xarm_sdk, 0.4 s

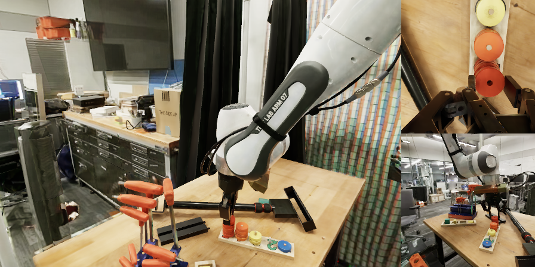R 491 -25 75, 7 -8 -99, -40 91 -10, 36. Camera 132 450 497, 68 -68 -26, -71 -71 -1
arm.set_servo_cartesian([490.7, -24.6, 75.4, -174.4, 1.6, -155.9])
arm.set_gripper_position(375)

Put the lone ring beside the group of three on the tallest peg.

arm.set_servo_cartesian([493.2, -25.0, 71.1, -174.5, 1.6, -156.0])
arm.set_gripper_position(0)
